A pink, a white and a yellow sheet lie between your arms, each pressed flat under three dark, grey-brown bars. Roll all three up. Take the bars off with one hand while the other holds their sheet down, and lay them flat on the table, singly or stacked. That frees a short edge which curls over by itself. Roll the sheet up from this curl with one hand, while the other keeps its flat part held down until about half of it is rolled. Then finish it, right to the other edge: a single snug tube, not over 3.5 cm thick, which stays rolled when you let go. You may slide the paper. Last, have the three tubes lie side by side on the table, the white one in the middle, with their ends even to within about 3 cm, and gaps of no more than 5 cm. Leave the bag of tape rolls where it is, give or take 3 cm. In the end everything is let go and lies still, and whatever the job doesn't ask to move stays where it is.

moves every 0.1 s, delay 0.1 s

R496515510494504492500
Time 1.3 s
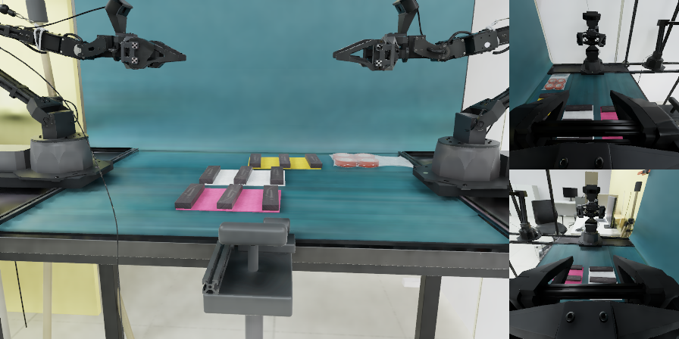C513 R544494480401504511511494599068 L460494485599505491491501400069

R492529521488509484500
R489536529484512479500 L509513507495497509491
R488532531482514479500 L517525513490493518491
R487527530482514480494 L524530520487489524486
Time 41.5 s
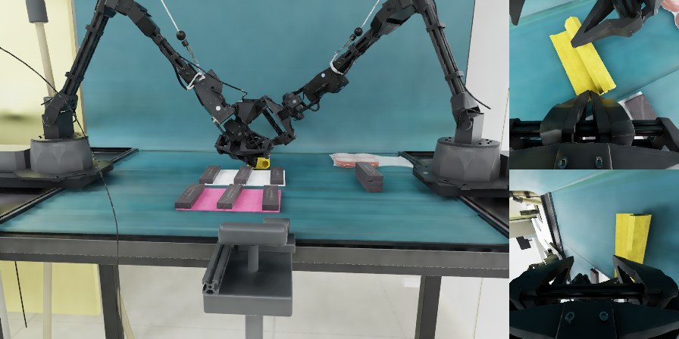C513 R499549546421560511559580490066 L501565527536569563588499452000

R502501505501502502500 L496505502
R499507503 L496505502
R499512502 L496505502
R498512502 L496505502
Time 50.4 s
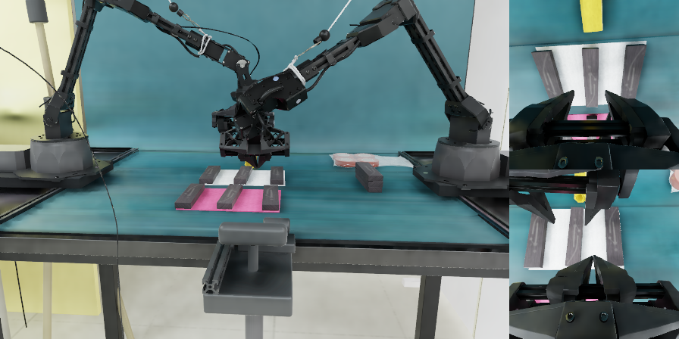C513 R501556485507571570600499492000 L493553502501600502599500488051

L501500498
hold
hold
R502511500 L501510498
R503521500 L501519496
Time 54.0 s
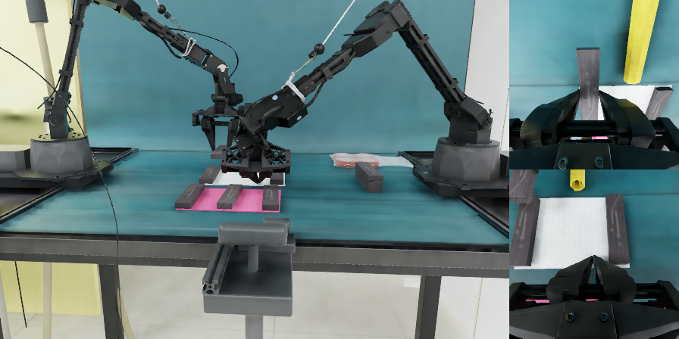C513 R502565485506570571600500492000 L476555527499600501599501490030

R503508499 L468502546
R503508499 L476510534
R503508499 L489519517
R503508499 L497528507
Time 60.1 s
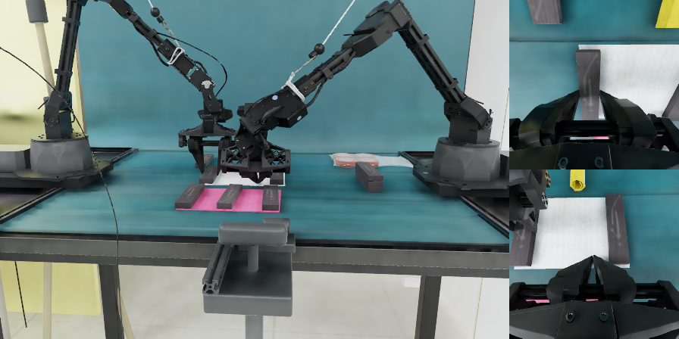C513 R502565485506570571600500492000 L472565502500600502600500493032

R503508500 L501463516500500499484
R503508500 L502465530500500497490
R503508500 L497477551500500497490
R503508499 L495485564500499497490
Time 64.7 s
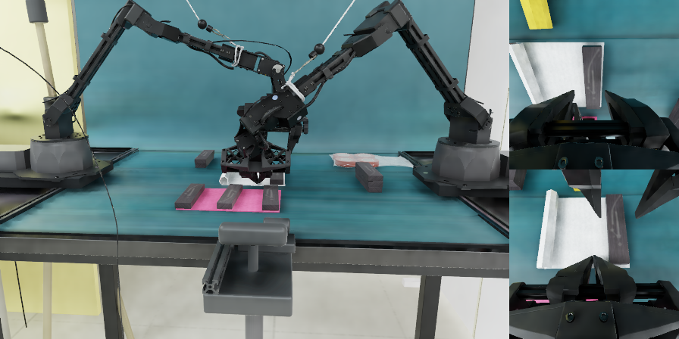C513 R502565485506570571600500492000 L513556499499600502600501493050

R503508499 L504491499
R503508499 L503492498
R503508499 L503493498
R503508499 L502493498
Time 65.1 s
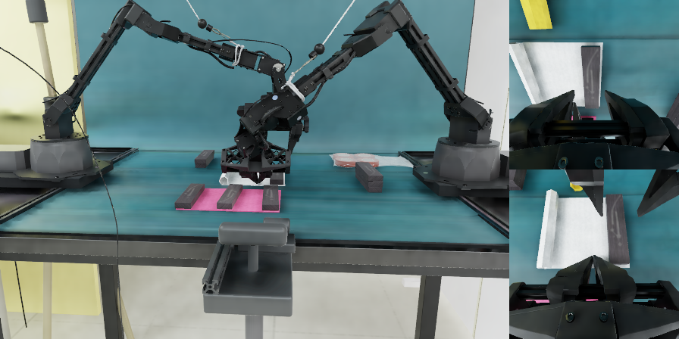C513 R502565485506570571600500492000 L513555499500600502600500493050

R503508500 L502494500
R503508499 L501495499
R503508500 L501496499
R503508499 L501496499
R503508499 L500497499
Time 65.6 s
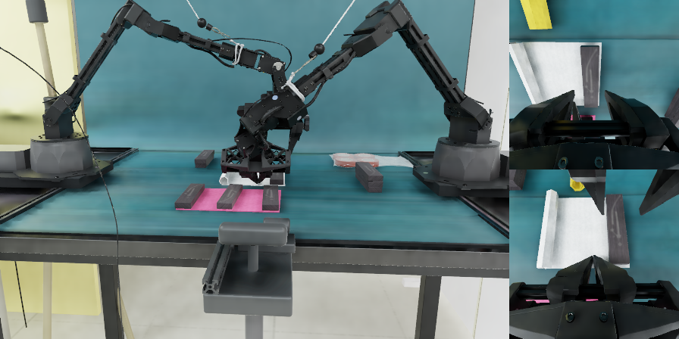C513 R502565485506570571600500492000 L514554499500600502600500494050

R503508500 L500498499
R503508499
R502508499
R503508499
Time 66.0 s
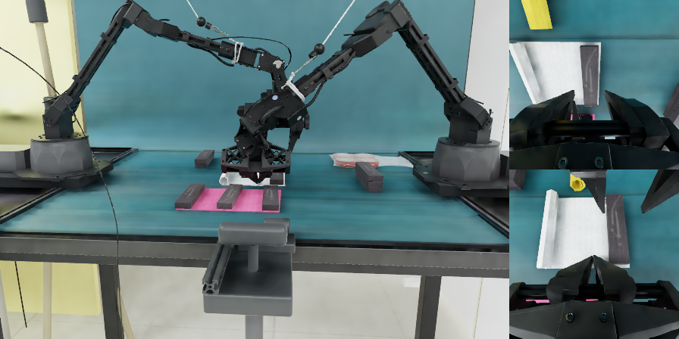C513 R502565485506570571600500492000 L514553499501600502600499493050

R503508500
R502508499
R503508499
R502508499
R503508499
R503508499
R503508499 L500510499
R503508500 L500520499
R503508499 L499529498499500501500
R503508499 L497535497
R503508499 L496535497499500503500
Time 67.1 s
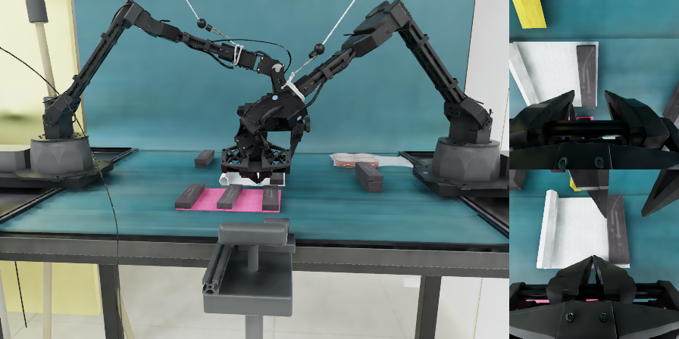C513 R502565485506570571600500492000 L515556499503600502600497493050

R503508499 L496531498499500503500
R503508499 L496523499
R503508499 L496517499
R503508500 L496514499
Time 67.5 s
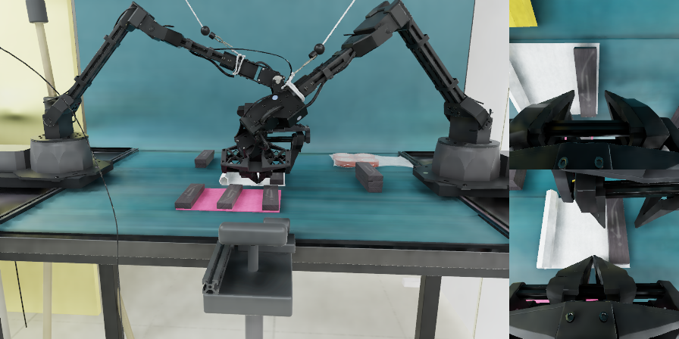C513 R502565485506570571600500492000 L515562498503600501600497493050

R503508499 L496513499
R503508499 L496513499499500503492
R503508499 L496513499499500503492
R503508499 L496509500500500502468
R503508500 L498504500500500501472
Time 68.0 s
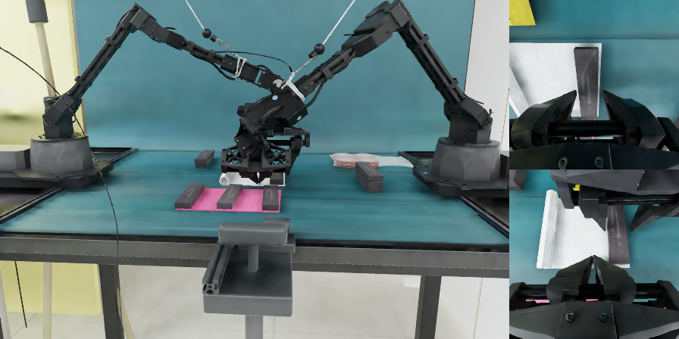C513 R502565485506570571600500492000 L514564498501600501600499494038

R503508499 L500486507500500500484
R503508499 L500471514500500500484
R503508499 L499460521500500500484
R503508499 L501450527
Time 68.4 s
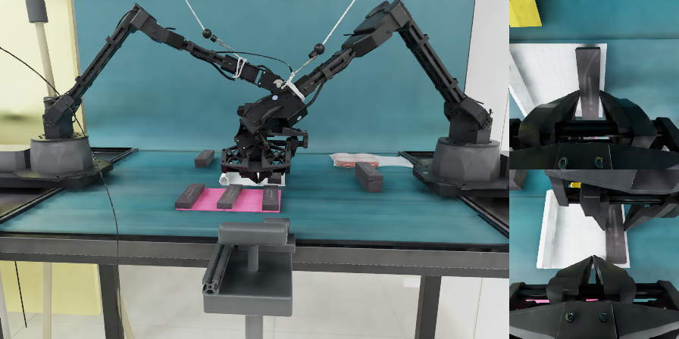C513 R502565485506570571600500492000 L512562500497600500600503492032

R503508499 L483457537501499496490
R503508499 L464469544501499496490
R503508499 L449480548501499496490
R503508499 L444487550500499497490
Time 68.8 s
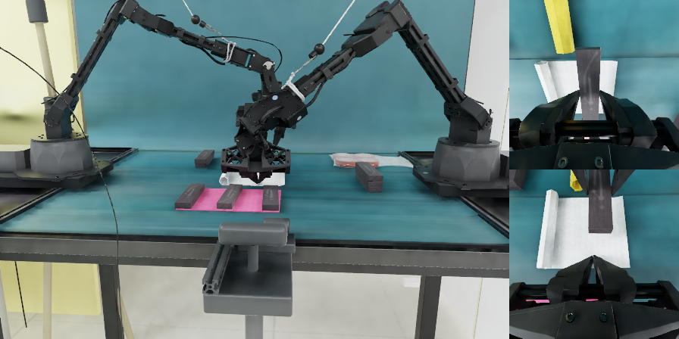C513 R502565485506570571600500492000 L502553513498600501600502492032

R503508499 L443488549
R503508499 L442490547
R503508499 L442491546
R503508499 L442492545
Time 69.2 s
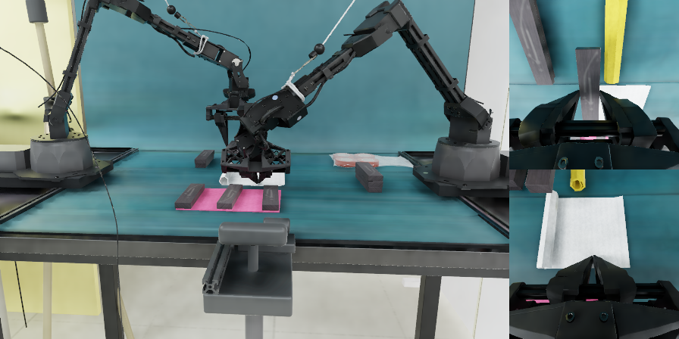C513 R502565485506570571600500492000 L484552528499600500600501491032

R503508499 L447496541
R503508499 L453500537
R503508499 L471513523
R503508499 L486523512
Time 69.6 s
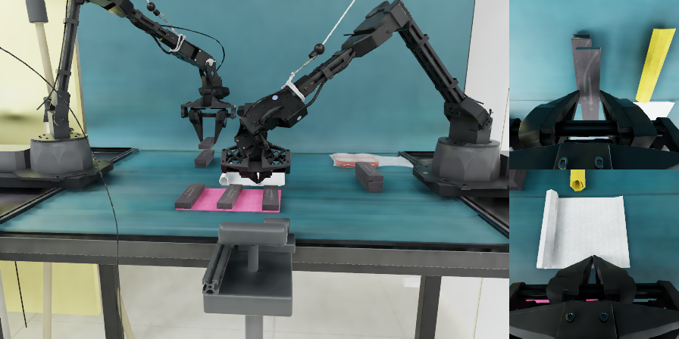C513 R502565485506570571600500492000 L465553543499600500600501493032

R503508499 L497522503
R503508499 L498519501
R503508499 L498511501
R503508499 L498507501
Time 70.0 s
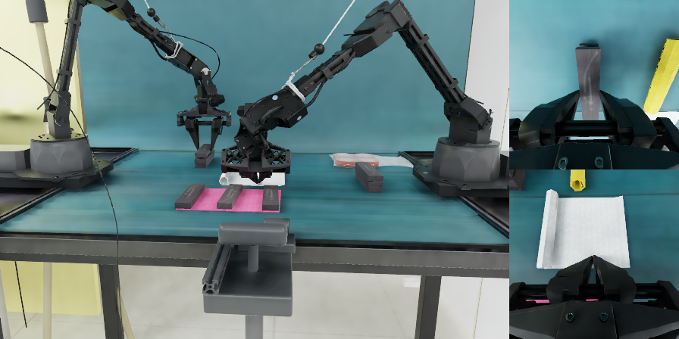C513 R502565485506570571600500492000 L465558544501600501600499493032

R503508499 L498504501
R503508499 L499503500
R503508499 L499502500
R503508499 L499502500
R503508499 L499502500
R503508499 L499502500
R503508499
R503508499
R503508499 L499502500
R503508499
R503508499
R503508499
R503508499
R503508499 L499501500500501501515
